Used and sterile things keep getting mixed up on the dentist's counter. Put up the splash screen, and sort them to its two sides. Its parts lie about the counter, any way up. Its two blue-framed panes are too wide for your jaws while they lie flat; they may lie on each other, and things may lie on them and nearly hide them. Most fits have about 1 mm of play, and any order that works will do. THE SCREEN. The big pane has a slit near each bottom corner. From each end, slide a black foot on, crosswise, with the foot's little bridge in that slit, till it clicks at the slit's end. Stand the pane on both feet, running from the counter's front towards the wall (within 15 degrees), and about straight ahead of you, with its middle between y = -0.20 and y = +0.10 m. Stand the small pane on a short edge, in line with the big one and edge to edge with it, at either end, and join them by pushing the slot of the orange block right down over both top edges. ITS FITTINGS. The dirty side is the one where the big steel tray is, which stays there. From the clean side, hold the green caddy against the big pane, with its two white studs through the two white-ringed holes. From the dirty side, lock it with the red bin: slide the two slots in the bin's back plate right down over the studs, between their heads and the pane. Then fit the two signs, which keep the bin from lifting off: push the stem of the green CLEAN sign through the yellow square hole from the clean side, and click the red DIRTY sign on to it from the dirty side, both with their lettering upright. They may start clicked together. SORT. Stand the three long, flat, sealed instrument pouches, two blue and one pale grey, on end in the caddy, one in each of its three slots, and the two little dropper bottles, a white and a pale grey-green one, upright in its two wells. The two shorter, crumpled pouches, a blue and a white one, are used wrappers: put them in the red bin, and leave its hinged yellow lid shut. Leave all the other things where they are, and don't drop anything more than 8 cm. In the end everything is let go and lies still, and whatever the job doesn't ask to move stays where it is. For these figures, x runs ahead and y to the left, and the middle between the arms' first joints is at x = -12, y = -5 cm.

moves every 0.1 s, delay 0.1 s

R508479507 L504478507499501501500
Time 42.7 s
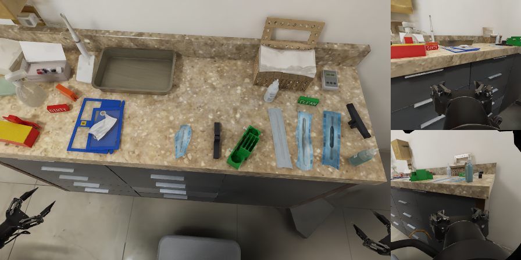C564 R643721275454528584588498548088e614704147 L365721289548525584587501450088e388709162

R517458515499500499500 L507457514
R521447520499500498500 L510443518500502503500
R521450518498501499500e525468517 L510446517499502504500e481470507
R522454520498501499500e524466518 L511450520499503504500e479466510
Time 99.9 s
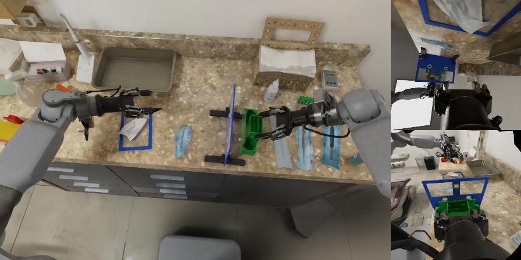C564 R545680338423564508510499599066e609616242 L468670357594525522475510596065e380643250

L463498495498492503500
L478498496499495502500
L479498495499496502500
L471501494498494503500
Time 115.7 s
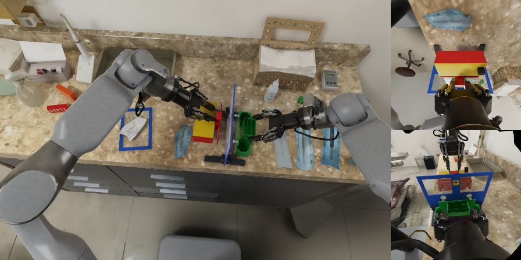C564 R541687338423564509510499599066e611619243 L517668341574566488515502599028e416620270

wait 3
R495500501 L503498500
R490500501 L505497500
R488500500 L506497500
R490500500 L506497500
R492500500 L507497500499500500490
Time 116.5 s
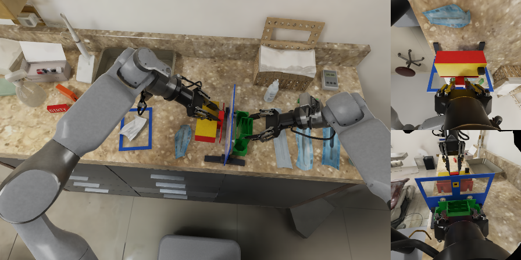C564 R538687339423564509511499599066e611619244 L519667341574566487515502599028e417620270

R492500500 L507498500
R492500500 L507500500
R492500500 L507501500
R494499500 L504501500
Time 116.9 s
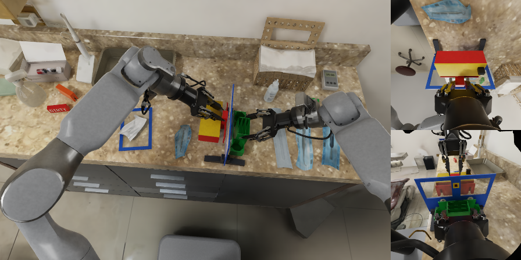C564 R536687339423564509511499599066e610619245 L522666341574566487515503599028e419620271

R494499500
R494500501
R495500500
R497500500
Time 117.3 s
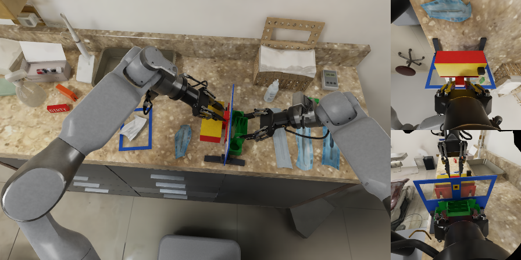C564 R534687340423564509511499599066e609618245 L523666341574566487515503599028e420620271

hold
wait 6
L503501500
L506502500
L506502499
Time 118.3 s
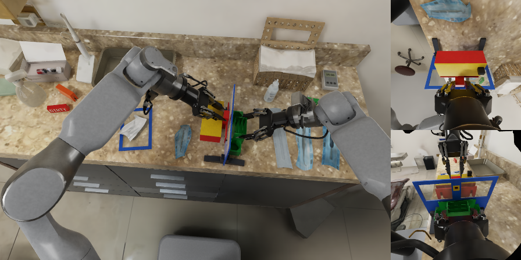C564 R533687340423564509510499599066e609618245 L523666341574566487514503599028e420620271

L505504499
L504505499
L503507499
L502507499
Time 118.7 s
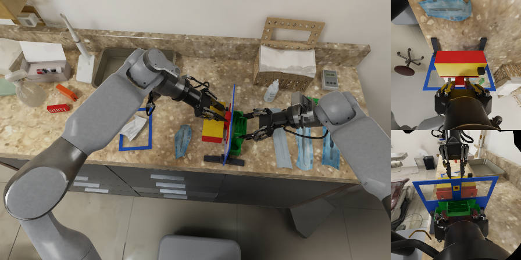C564 R533687340423564509510499599066e609618245 L524668341574566487514503599028e420620272

L501506499
L501506499
L501507499
L501507499
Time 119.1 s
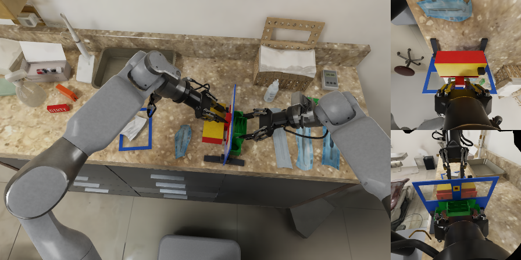C564 R533687340423564509510499599066e609618245 L525670341574566487514503599028e420621272

L500507499
L500507499
L500506499
L500507499
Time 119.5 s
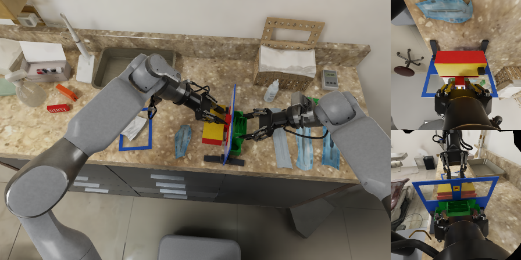C564 R533687340423564509510499599066e609618245 L525672341574566487515503599028e419622273

L501508500
L500507499
L500506499
L500507499
